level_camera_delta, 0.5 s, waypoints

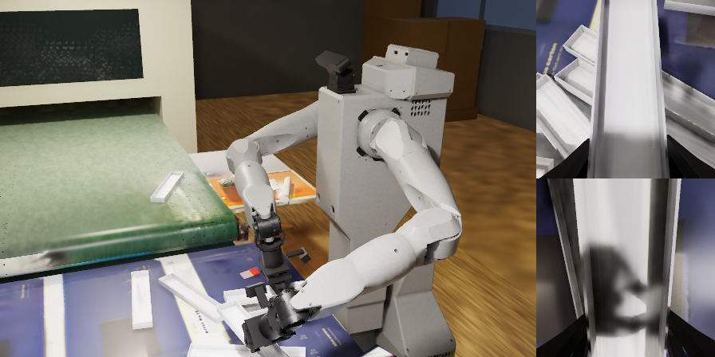R 30 858 1420, 16 99 5, 25 1 -97, 55. L -23 801 1113, -33 74 58, 87 -1 50, 55. Base. Camera 936, 0 34 94, 100 0 0

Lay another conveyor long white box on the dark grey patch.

R523537471500490500496 L500500500500500500495 B500500500
